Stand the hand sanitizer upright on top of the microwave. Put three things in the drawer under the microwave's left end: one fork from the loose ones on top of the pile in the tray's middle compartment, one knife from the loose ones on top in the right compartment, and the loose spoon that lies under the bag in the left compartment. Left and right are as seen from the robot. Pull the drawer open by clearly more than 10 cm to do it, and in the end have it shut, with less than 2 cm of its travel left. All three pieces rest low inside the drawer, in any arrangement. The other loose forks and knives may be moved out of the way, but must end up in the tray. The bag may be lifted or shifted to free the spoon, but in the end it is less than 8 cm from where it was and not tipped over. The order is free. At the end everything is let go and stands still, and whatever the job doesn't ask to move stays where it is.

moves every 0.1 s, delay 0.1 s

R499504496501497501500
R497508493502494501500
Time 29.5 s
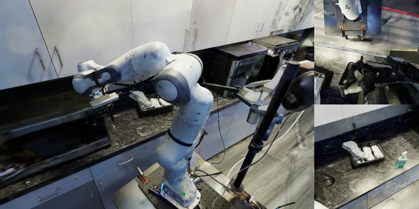C536 R431659416518596480425501434088e519561372

R493521483506484503500
R490532475510476504500
R487543466514468505500
R486548460516463506500
R479553457518461506500
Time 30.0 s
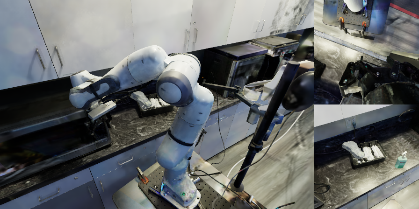C536 R426671406518598494445505416088e518561370

R472555456520460507500
R461558455521461506500
R451562454522464505500
R441564453522468505500
R433566451520471505500
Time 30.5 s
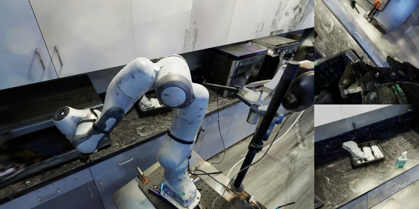C536 R415689390507596527486528405088e510562370

R426567450519473504500
R420567450518475504500
R418568453518477504500
R417568458520479504500
R415568463521481505483
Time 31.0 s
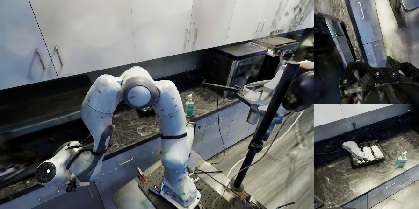C536 R390713370484584552521554419088e478577375

R413567466521483506483
R414564473520486507467
R417560479518489508476
R426550486515492507472
R435541491513494507482
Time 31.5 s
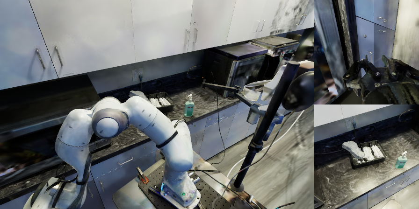C536 R367734359468571563532571437054e455601367

R450527495510496506487
R461517497508497505500
R473507499505498503500
R481499501504499502500
R486495502504499501500
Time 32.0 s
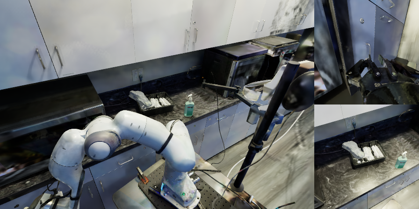C536 R354745356462564567531577444036e448618360

R490494503504499501500
R492494502503499501500
R493495502503499500500
R494496502503499500500
R496498501
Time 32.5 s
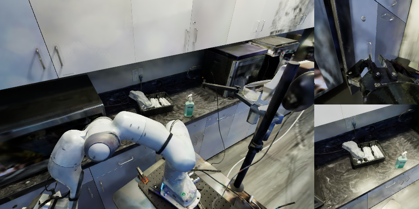C536 R352744356461562568531578446036e447619360

R498500500
hold
hold
hold
hold
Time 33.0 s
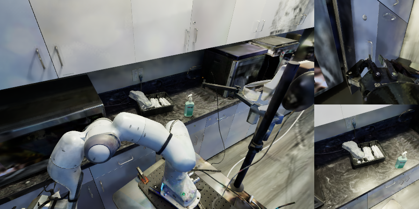C536 R351744356461561569531579447036e447620359

hold
R498504506
R495509512
R489519521499500500495
R485527528499500500495
R484530526498499500495
R484530523496499499500
R486525516496499499500
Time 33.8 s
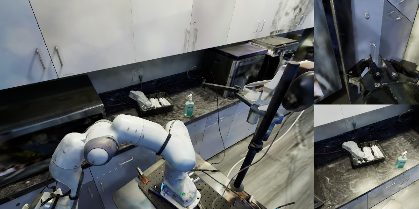C536 R348749365461559571530581450030e446625361

R488520511496499500500
R491513504496499500500
R494509500496499500500
R495507497496499500470
R496505497496499500470
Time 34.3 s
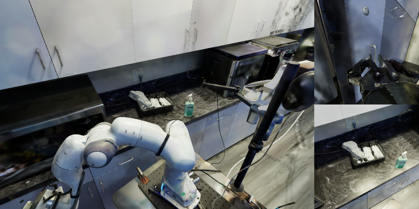C536 R345754370461559571530581449028e445630362

R497505497496499499473
R498505497496499499482
R497501500497499500492
R497501500497499500492
R497501500497499500492
R497501500497499500492
R497501500497499500492
R497501500497499500492
R497501500497499500492
R500501494497499500492
R503501489497499500492
R511501474497499500492
R520501460497499500492
R529501444497499500492
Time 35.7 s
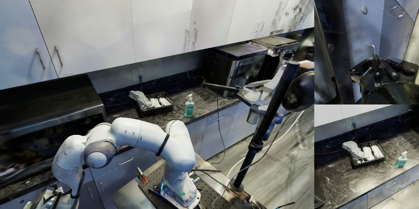C536 R345755369461559570530580449008e445630362

R538500429497499500492
R544500419496499500492
R546501414495499499492
R546501414495499499492
R544501417494499499492
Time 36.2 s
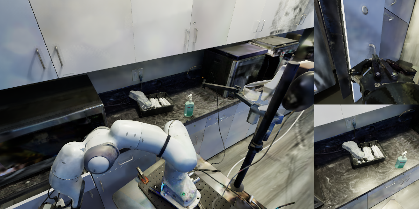C536 R355754353461558572530582451008e446629354

R542501421494499500492
R540501424494499500492
R539501427494499500492
R538502428494499500492
R535502433495499500492
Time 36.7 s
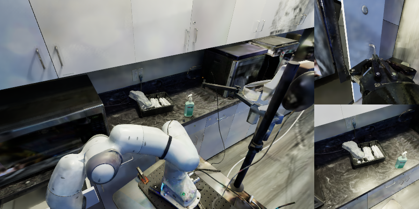C536 R367754331461558571530581450008e450628344

R532502438495500500492
R527502446496500500492
R523502454496500500492
R517502465497501500492
R512502473497501500492
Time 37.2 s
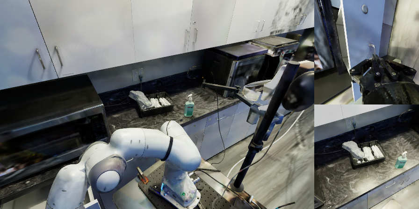C536 R377754315460559570531580449008e453628336

R508503480497501500492
R505503484497502500492
R505503486497502500524
R505503486497502500524
R505503486497502500523
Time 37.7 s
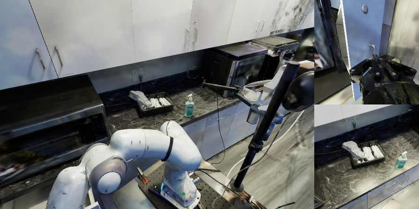C536 R378754312459560569531580449013e454628335

R506503491498502499514
R506503497499502499505
R505502501
R503500503
R502499503
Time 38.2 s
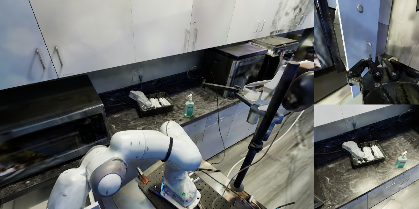C536 R379755308460561568531579447032e454630334

R501498502
R501498502
R500498502
R500498502
R500498502
R500498502
R500498502
R500498502
R500498501
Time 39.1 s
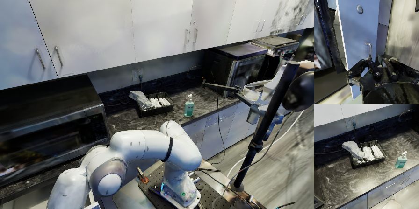C536 R379755308461562569531579447032e454630334

hold
R503494496
R506490491
R513478486498501500500
R519466483497502499500
R525453500491505497500
R529444519486508495500
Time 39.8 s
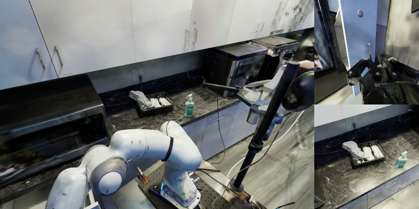C536 R382751305463564568530577444032e455625335

R534433543480511492500
R538427559474513491500
R543424570472515492500
R549423574473515493500
R554426576476516495500
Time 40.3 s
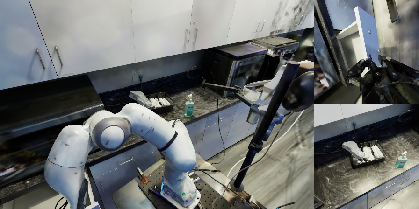C536 R391725320486585551520553417032e462595357

R557430576479517498500
R557435577483519501500
R556439579486520504500
R554442581489522506500
R552444584491524508500
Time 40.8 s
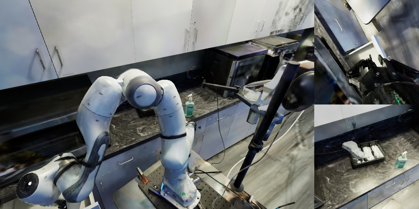C536 R406705344501595530497530405032e487571373

R550444585493525510500
R547443586495525511500
R544442586495526512500
R543443585494526511500
R546445584494526509500
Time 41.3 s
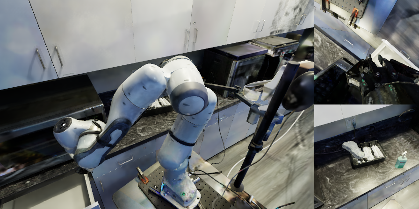C536 R423686374504599516459516410032e523562360

R547448582494526508500
R549455581496526507500
R550460580497527507500
R553469580500527506507
R554474580502528506507
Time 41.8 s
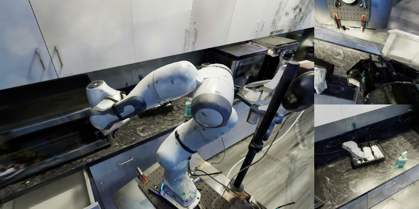C536 R442667409500600508424505435033e542565351

R557482582505528504509
R560487584508529503500
R562492585510530501507
R561495586512531501505
R559497587514532501509
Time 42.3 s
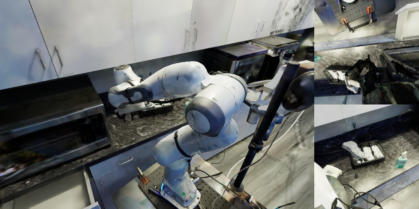C536 R461663437499599512406503466045e542567345

R558498588514532501500
R559500588514532501508
R559501589513531500500
R563501587513530499508
R565500586513529498505
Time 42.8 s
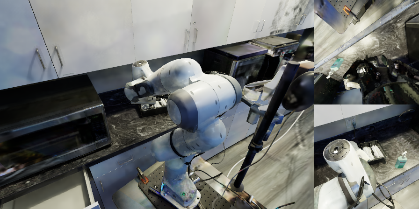C536 R485662466505596527400503509056e532565346

R570500581514527496506
R574500577515526495500
R579501571516525493500
R581501565516523492500
R583501560516522491505
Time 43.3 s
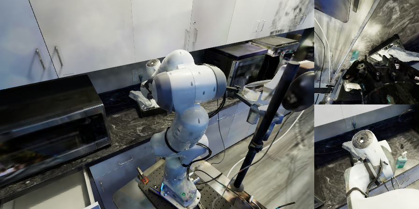C536 R515662491522590538411503545062e523562358

R583501557517521490505
R578503554516519491506
R571505552515517492500
R554513548511511495500
R540521545508506497500
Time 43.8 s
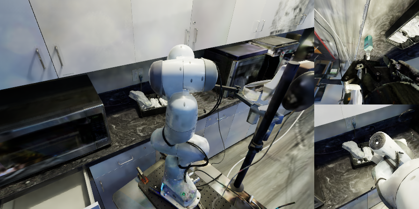C536 R548662506546577543429503570070e521561374

R523522538504501499500
R512521532503499501500
R502514525502497501500
R498507519502496501500
R496502514502496500500
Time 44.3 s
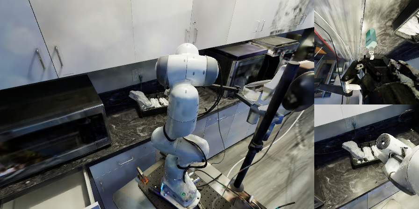C536 R558668514550575543434502575070e526562386

R496500512502496500500
R496500510502496500500
R496501510501496500500
R497501508501497500500
R498502506
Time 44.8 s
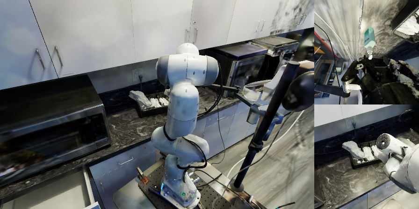C536 R557668516550574545432501574070e526562388

R499502504
R500501502
hold
hold
hold
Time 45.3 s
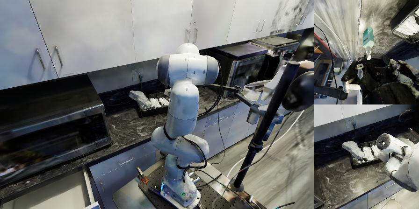C536 R557669518549574546431500573070e527562390

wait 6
R503503498500501500500
R506507498500503500500
R513517498500506500489
R520526499499508500489
R523531502499508500487
R523531506499507499495
R522528511499505499492
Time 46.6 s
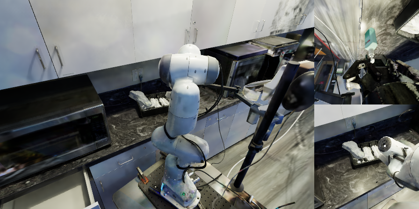C536 R561675517551574544436499576056e529563393

R521526514499503499500
R519521514
R516517512
R511511509
R507506506
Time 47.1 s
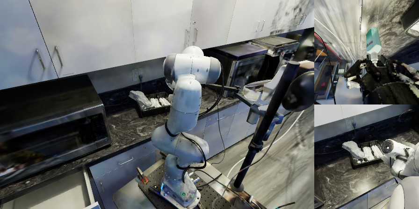C536 R567683520552575542437499578050e534566401

R505503504
R504501502
R504501501500501499460
R502501500499501499460
R501501500499501499460
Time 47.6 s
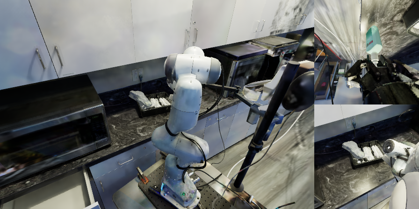C536 R568684521552574542438499578042e534567403

R499501500499501499463
R499500500500500499471
R499501499500500500479
R500501499500500500479
R500501499500500500479
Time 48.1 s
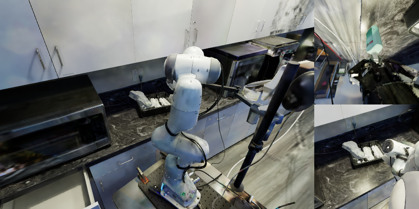C536 R568684522553574541438500579021e534567403

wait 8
R499494499
R498488498
R491477493
R483466488
R466450478
R453437468500498499490
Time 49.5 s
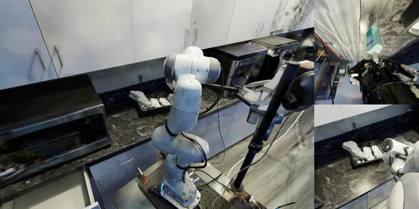C536 R564681521552575541439499579021e532566399

R439428462500492498490
R432425458500488497490
R428427457500483497490
R428430457500480497490
R429432458501477497490
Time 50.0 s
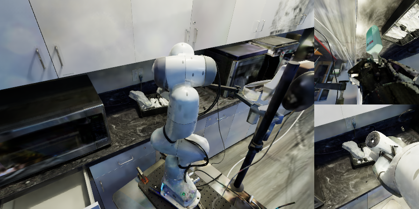C536 R540663514545576547429499571021e523561380

R430433459501476497490
R432433459501476497490
R434433458501475498490
R435432457501475498490
R436432456501474499490
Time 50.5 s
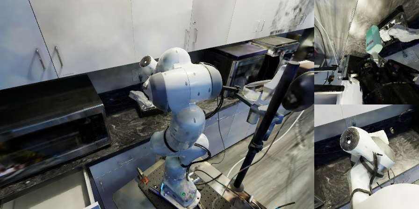C536 R511642502531575558412500547021e522562355

R437433455501473499490
R438433454501472500490
R438433454501472500490
R438432456501472500490
R436432458501472500490
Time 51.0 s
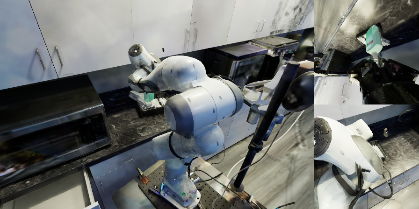C536 R485621487511575566401500516021e533568340

R433433459501471500490
R429437461500470500490
R426440462500470500490
R422446464500469500490
R418450467500469500490
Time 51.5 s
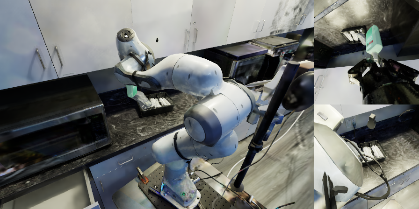C536 R458602471488574566402501481021e543570339

R413457469500468500490
R410461472499468500490
R407467473499471500490
R404470473500474501490
R408477475500481501490
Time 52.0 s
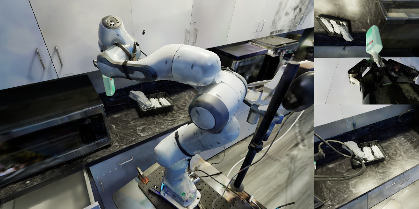C536 R425591456465575556416501446021e543566350

R410482476501486501490
R422485480501491502490
R432486483501495503490
R451488491501498504490
R466490497502499504490
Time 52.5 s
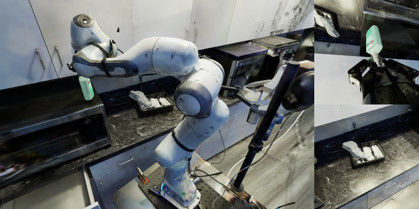C536 R401593446460577550423501437021e533562359

R480493502503500503490
R488496505504499503490
R492498505504499504490
R494500505504499504490
R496501504504500504490
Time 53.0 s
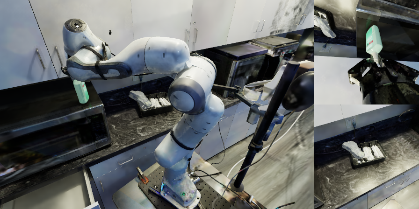C536 R395597445460577549423501436021e528561362

R497500504504500504490
R498500503503500503490
R499500502503500503490
R499500502503500503490
R500500502502500503490
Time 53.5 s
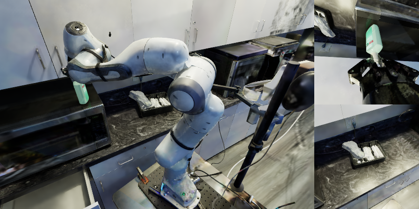C536 R394598446459576550423501436021e528561362

R500500502502500502490
R500500502502500502490
hold
hold
hold
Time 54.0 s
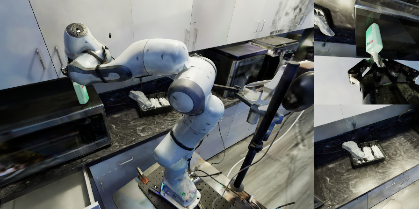C536 R394598446458575552423501436021e528561361

hold
hold
hold
hold
R501500500499500500527
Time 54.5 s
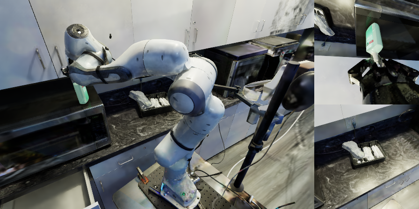C536 R394598446457574552423501436021e528561360

R501500500499499500527
R501500499500499500526
R500498498500499500519
R499496498500499500510
R499496498
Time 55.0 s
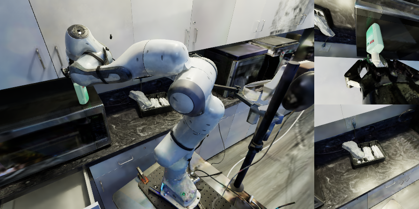C536 R395599447458574552422500437047e528561360

R499496498
R499497498
R499498499
R499498499
hold
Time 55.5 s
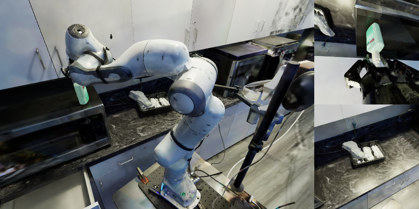C536 R395598447458574552423500436048e529561360

hold
hold
R502494495
R505490491
R516477480
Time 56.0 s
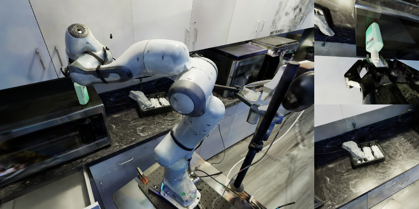C536 R394597446457574552423500436048e529562359

R526465470
R540459468498500498506
R550458470497500496506
R564476491493500493500
R572493512489499490500
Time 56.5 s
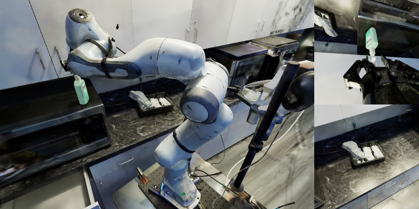C536 R407583436458576549424500435054e538564354

R579510531485499487500
R581520542483498485500
R578530545484496485500
R574537545486494485500
R566548544489491486500
